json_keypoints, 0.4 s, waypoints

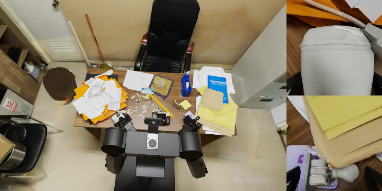R 301 -377 27, 58 -51 -64, -70 -71 -7, 97. L 264 248 23, 45 46 -76, 72 -70 0, 100. Camera -159 48 1349, 46 1 -89, 6 -100 2
{"right": {"points": [231.5, -316.2, 103.5, 341.8, -335.4, 30.8, 260.2, -418.7, 23.1]}, "left": {"points": [209.4, 192.8, 115.1, 306.5, 206.4, 23.7, 220.8, 289.7, 23.2]}}

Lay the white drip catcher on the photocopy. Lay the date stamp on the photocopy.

{"right": {"points": [231.7, -316.2, 103.1, 337.3, -340.4, 30.0, 265.2, -413.7, 22.8]}, "left": {"points": [209.9, 192.9, 114.5, 301.3, 211.5, 22.7, 226.3, 284.4, 22.4]}}
